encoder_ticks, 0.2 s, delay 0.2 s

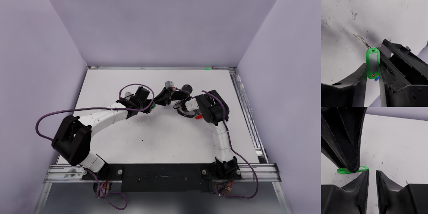R joints 23 137 73 80 -75 13, 380 42 112, -16 98 8, 99 16 5, 10. L joints -36 92 60 -19 -11 -99, 346 56 122, 61 -20 -77, 70 -31 64, 20. Camera -110 11 854, 52 -1 -86, -1 -100 0
2314,3601,2876,2963,1192,2199,10,1644,3090,2729,1830,1923,916,20

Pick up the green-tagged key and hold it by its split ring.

2314,3602,2875,2964,1182,2199,10,1637,3092,2716,1880,1893,893,0
